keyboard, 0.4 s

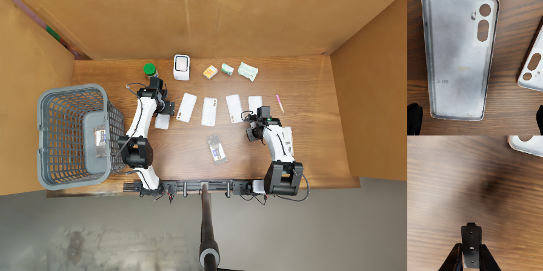R 261 960 140, -3 100 -4, 97 4 25, 14. L -220 930 270, 0 100 2, 100 0 -7, 91. Camera 1019, 0 99 15, 100 0 0

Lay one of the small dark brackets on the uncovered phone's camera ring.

R> a46 s6 k1 q1 x4 L> a13 f18 w6 e1
